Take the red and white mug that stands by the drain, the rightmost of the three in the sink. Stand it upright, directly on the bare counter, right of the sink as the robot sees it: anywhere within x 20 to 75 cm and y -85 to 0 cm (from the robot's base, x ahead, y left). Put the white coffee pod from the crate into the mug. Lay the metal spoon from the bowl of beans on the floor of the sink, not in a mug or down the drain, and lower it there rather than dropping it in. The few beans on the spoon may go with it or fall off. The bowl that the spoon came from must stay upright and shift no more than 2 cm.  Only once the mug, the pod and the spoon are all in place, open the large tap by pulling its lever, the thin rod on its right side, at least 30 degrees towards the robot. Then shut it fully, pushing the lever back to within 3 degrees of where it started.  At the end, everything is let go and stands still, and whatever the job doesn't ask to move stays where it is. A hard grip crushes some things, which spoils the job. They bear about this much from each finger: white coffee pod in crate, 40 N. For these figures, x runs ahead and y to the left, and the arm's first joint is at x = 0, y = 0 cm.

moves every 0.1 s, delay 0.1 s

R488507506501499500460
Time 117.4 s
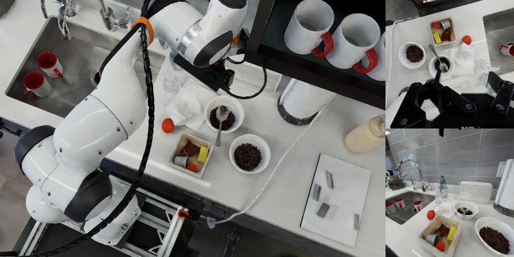C573 R507747361487599489421496561084e434682281

R476513511501497499460
R464520517502496499460
R467517514503497499469
R463517512504498499479
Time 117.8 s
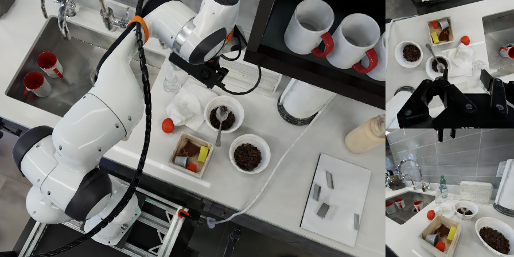C573 R502750364488598488418497558056e433682281

R461517511505498499488
R456519513505498499500
R464515509504498499500
R463516510504498499500
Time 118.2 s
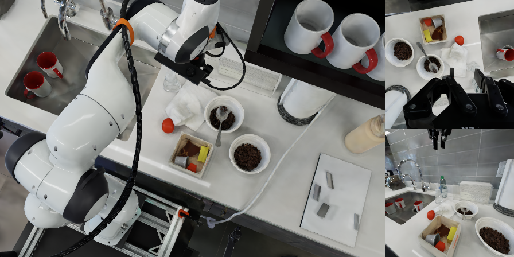C573 R493756369489599489416497554039e431682279

R462517511505498499500
R457520514505498499500
R465516509505499499500
R463516509504499499500
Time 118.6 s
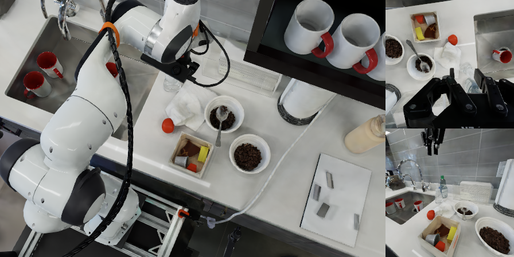C573 R483761374491599490414497551039e429682277

R462517510505498499500
R458519513505498499500
R465515509504499499500
R464516509504499499500
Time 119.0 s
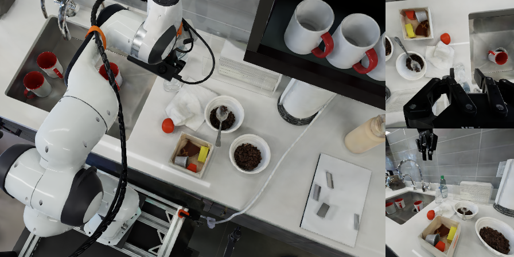C573 R474766378492599492412497547039e427682276

R463516510505498499500
R459519513505497499500
R467514509504498500500
R466515509504499500500
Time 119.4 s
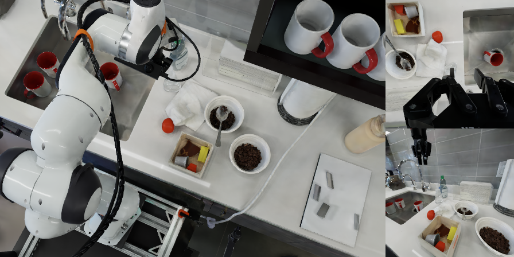C573 R464771382494600494410497544039e426682275

R465516510504499500500
R460520513505498499500
R467516509504499499500
R467519511503498500500
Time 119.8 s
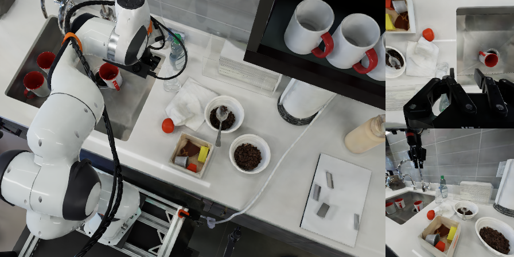C573 R454776386495600496409497541039e425682276

R468521513503498500500
R464525516504497500500
R471521513503498500500
R471524513503498500500
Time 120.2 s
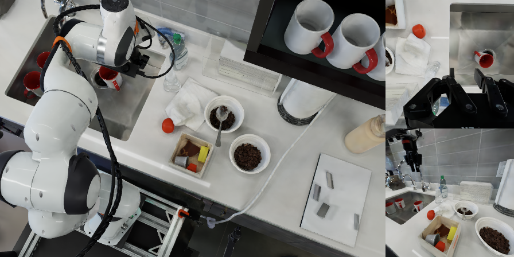C573 R445781390496600499407497537039e425682277

R472526515503498500500
R469531517503498500500
R474525513
R475528514502498501500
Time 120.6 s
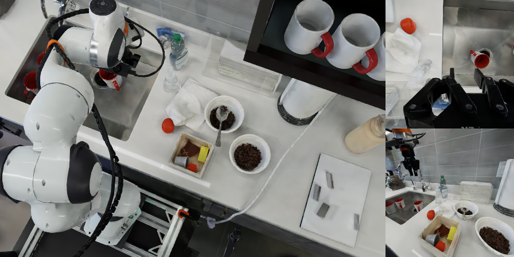C573 R438789394498600501406498533039e425682282

R476530516503498500500
R474535518503497500500
R479529513502498500500
R481531513502498500500
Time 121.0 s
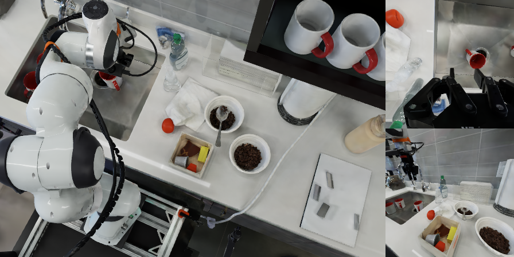C573 R431797399498600503404497529039e426682288

R483534515503497499500
R482538517503497498500
R486531513502497498500
R488534513502497498500
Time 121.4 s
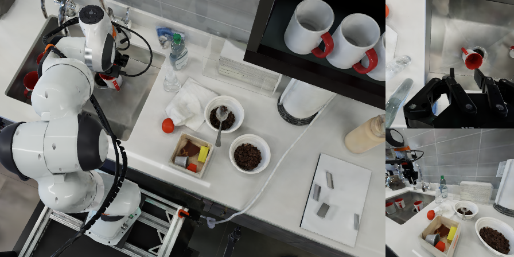C573 R425806404498600505403496526039e427683296

R489536515502497498500
R489540518503496498500
R490532514502497499500
R491534516502497499500
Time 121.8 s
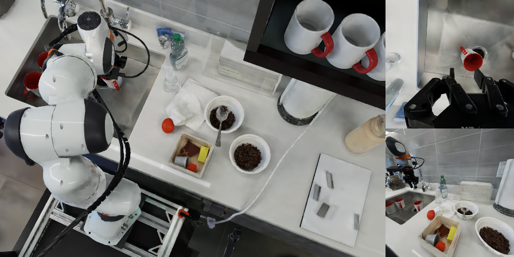C573 R422817407499600507402497522039e429685305

R492536518502497498500
R492541521503497498500
R493533517502498499500
R494536517502498499500
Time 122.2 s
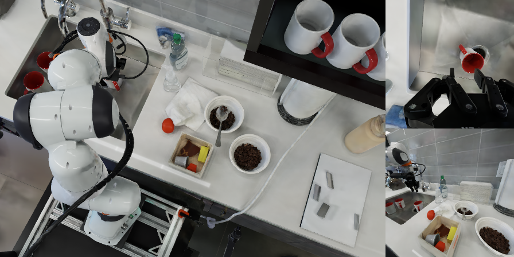C573 R420827411500600509402498518039e431688315

R496537519502497499500
R496539520502497498500
R496534517502498499500
R496531516502498499500
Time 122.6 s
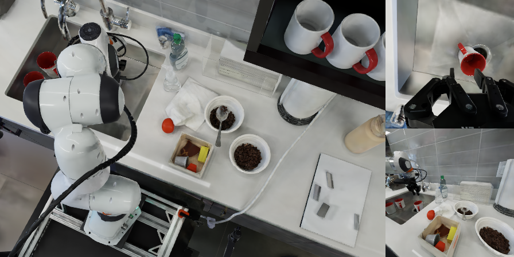C573 R418837415500599511401498515039e432693325

R497527515502498499500
R498523514502498498500
R498520512
R499517511
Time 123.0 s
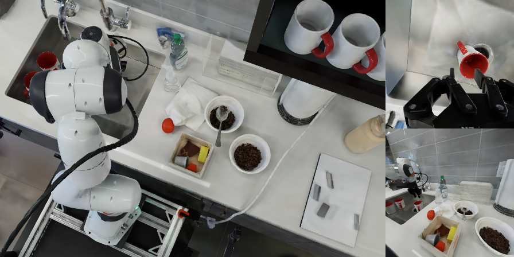C573 R417845418500599512401499512039e432698332

R499514509
R500511508501499499500
R501510508
R501510507
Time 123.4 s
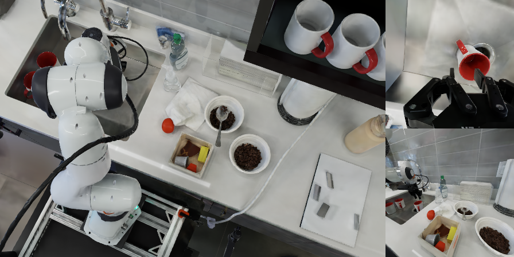C573 R416850419500599512401499511039e431701336

R501510507502499498500
R501508506
R501505504
R501502503
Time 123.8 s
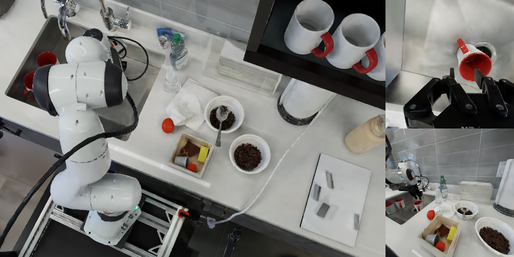C573 R416852421501599513400499510039e431703338

R501500503
R502500502
R502500502
hold
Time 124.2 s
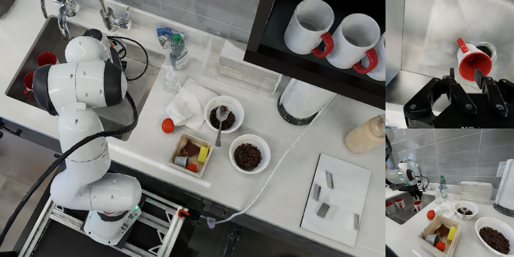C573 R416852421501599513400500510039e430704338

hold
hold
hold
hold
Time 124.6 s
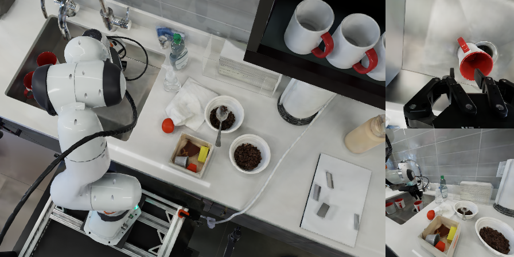C573 R416852421502599514401500510039e430704339

R500514505
R500528509501500498500
R499530510
R498535510
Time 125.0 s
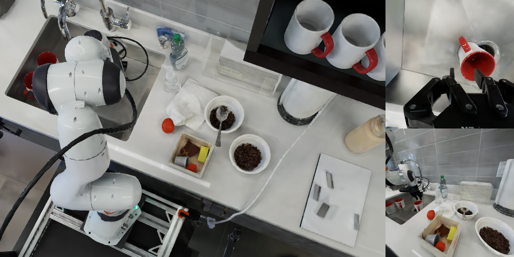C573 R416855422503599514401501510039e429706341

R498534510
R500526509
R501523508
R501519507
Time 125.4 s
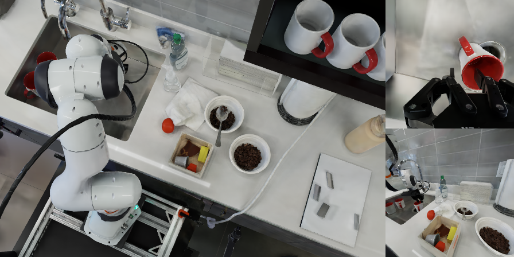C573 R416865424503599515401502510039e427712346

R501517506
R500512504
R500510503
R500509503
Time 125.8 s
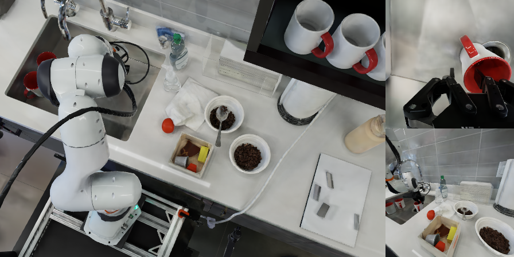C573 R416870426504599515401502510039e426716349

R500509503
R500510502
R500511502
R500509502
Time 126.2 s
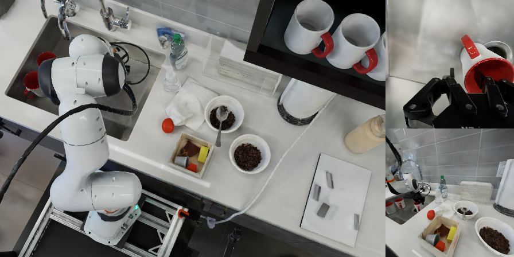C573 R416872426504599515401502510039e426718351

R500506501
R500503501
hold
hold
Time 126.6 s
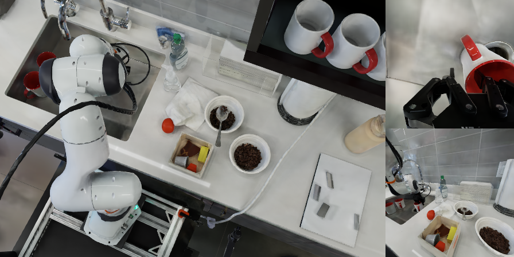C573 R416874426504599515401502510039e426720352

hold
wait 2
R500500499501500500460
R500500499501500500460
R500500499500500500463
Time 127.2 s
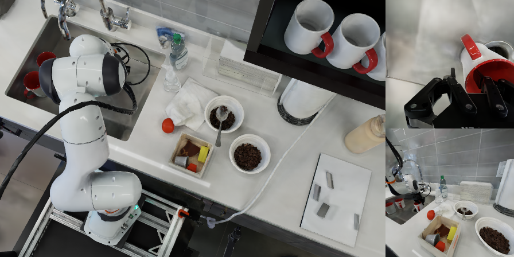C573 R416874427504599515401502510031e426720352

R500501498500500500473
R500500498500500500483
R500500498500500500493
R500500498500500500493
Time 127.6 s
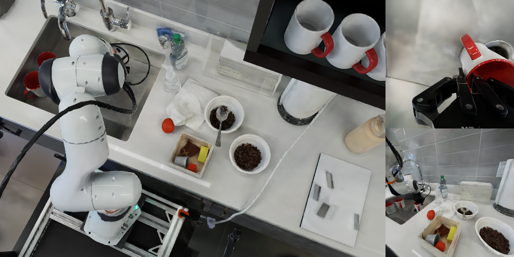C573 R416874427504599516401502510007e426720352

R500500498500500500493
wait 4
R500493498
R500485498
R501468496499500501493
R501450494
R503434489498500502493
R504423484497500502493
R509417473497500502493
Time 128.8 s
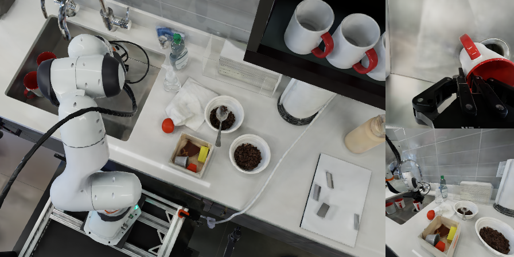C573 R416866426503599516401501511007e427714348

R508435475
R510436468
R510436462
R511430457
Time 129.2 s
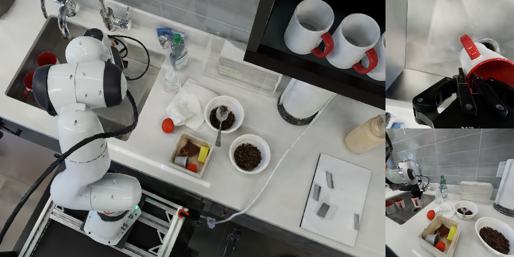C573 R418850421502599515401500512007e431702336

R514423454
R512437464
R513436463
R509453473
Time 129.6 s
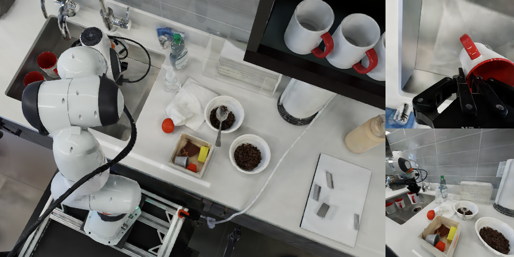C573 R421834412501599514401500513007e432691321

R506466481
R503477489
R502484495
R501487498
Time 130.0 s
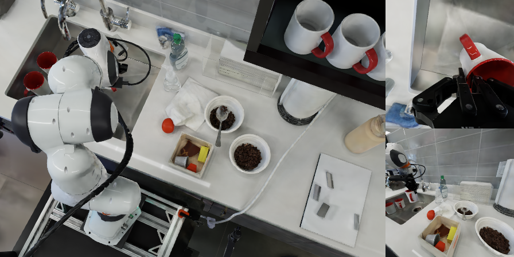C573 R422828406502599514401500512007e430687311

R501488500
R501490501
R500493501
R500497500
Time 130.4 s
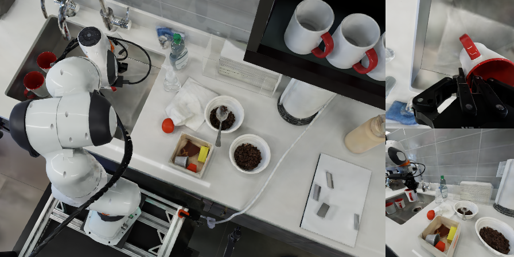C573 R423825406501599513401500511007e430686309

hold
R500502500
R500502500
R500502501
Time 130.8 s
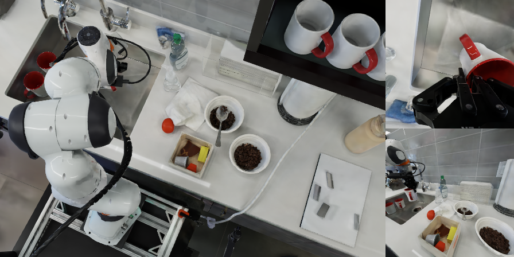C573 R423824406502599513401500511007e430685308

R500502502
R500501502
R500501502
R500501502
R500501502
R504482489
R508462477
R516445463501501500493
R521433453
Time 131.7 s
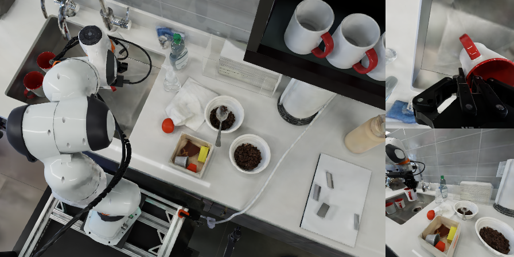C573 R424821404500599513401498511007e429684303

R530432445
R524451455
R528456454
R529467458
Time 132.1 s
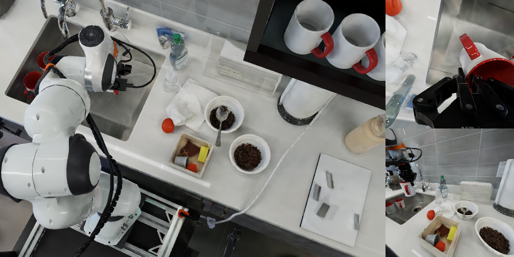C573 R431804393501599513401499512007e424682281

R533472460500501500493
R535475463
R527481472
R528485474
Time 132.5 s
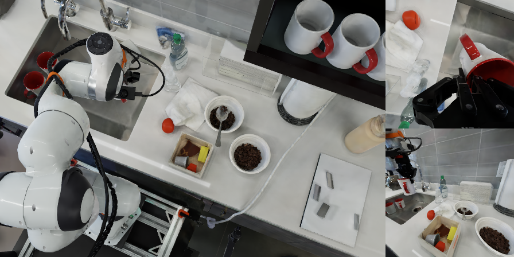C573 R440797382501599512401499513007e422683267

R532488473
R538489471
R532490476
R535492476
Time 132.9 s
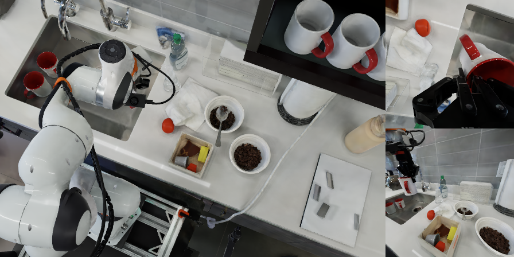C573 R448794375500599513401498513007e421685260

R537494475
R543495473
R536495477
R537495477
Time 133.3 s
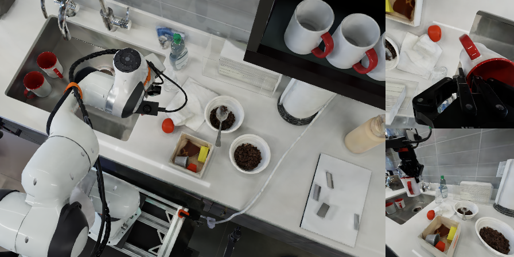C573 R458794369499599513401498513007e419687256

R538496476
R543496473
R535496477
R536496477
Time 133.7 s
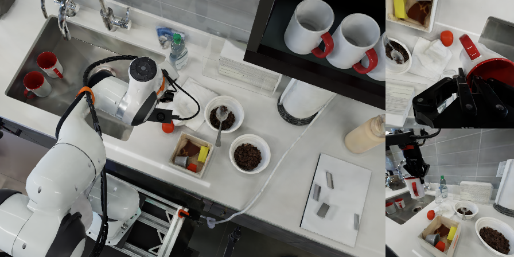C573 R468794363500599514401498513007e419687254

R537496476500500498493
R543496473
R536496477
R537496477
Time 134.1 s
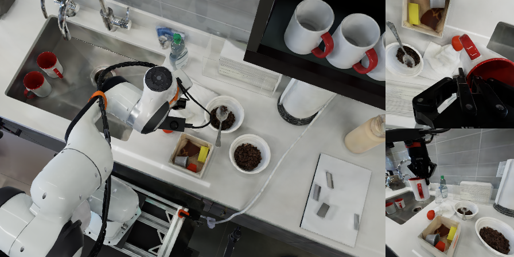C573 R478794357500599514401498514007e418688253

R539495477
R544495475
R538494479
R540495479
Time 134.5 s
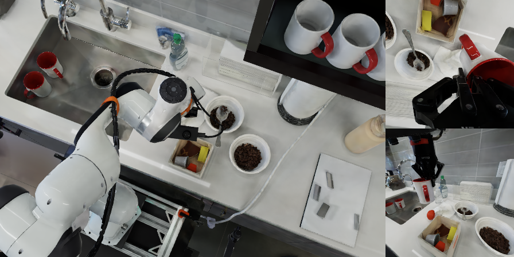C573 R488794351500599515401498514007e418688253

R543496478498501499493
R549497475497501499493
R542498479497500499493
R544499478496500499493
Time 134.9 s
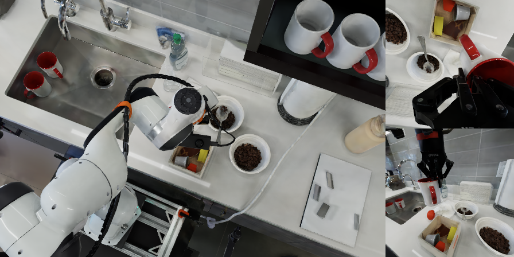C573 R497793345500599517401498515007e419688253

R545499477496500499493
R550499474496500499493
R543499478496500499493
R544499477496500499493
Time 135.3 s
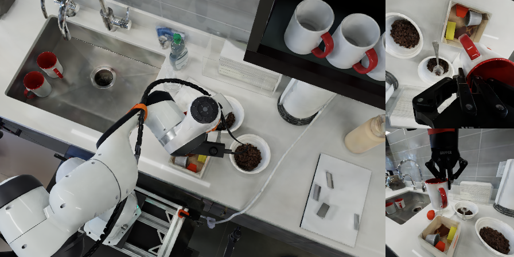C573 R507793339500599517401497515007e421686256

R546500476496500499493
R550500472496500499493
R543500476496500499493
R544500475496500499493
